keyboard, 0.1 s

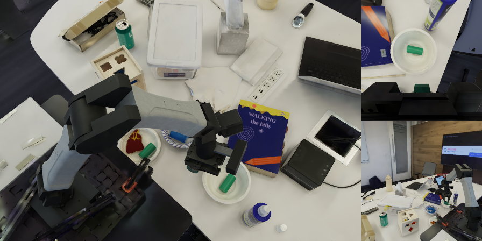R 48 804 264, 16 97 -21, -44 -12 -89, 36. Camera 932, 0 89 45, 100 0 0

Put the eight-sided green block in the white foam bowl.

> d17 f5 s6 e2 l1 x11
